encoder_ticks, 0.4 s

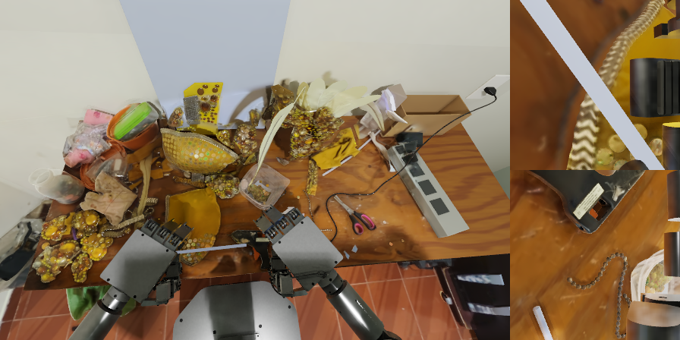R joints -131 121 -137 126 13 -24 109, 374 -86 122, 18 19 -97, -98 -7 -19, 24, tips -60 -74 131, -63 -103 127, -39 -120 126, -6 -90 65. L joints -60 -97 -89 106 -107 -40 -54, 383 147 74, 7 -19 -98, 98 -17 10, 0, tips -58 98 110, -55 110 109, -23 105 98, -11 105 32. Camera 304 17 674, 43 -12 -90, -9 -99 9
554,3426,488,3477,2197,1772,3291,24,-60,-74,131,-63,-103,127,-39,-120,126,-6,-90,65,1367,944,1040,3250,830,1597,1428,0,-58,98,110,-55,110,109,-23,105,98,-11,105,32

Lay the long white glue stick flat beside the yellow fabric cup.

554,3426,488,3477,2197,1772,3291,26,-60,-74,130,-63,-102,126,-39,-120,126,-6,-90,65,1416,1026,880,3347,812,1488,1299,0,-58,98,110,-55,109,109,-23,105,98,-11,105,32
